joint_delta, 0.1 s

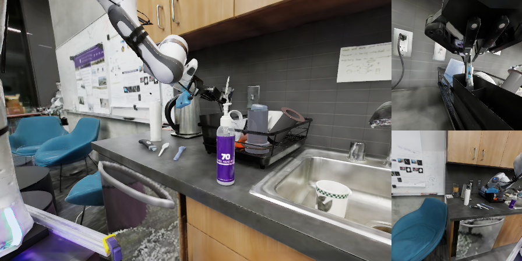R joints -17 12 -13 -117 -115 159 118, 617 -364 205, 53 -70 -47, -72 -67 17, 12. Camera -172 -570 240, 90 38 -19, 38 -92 -3

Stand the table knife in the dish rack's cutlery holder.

R495510499502476510526488
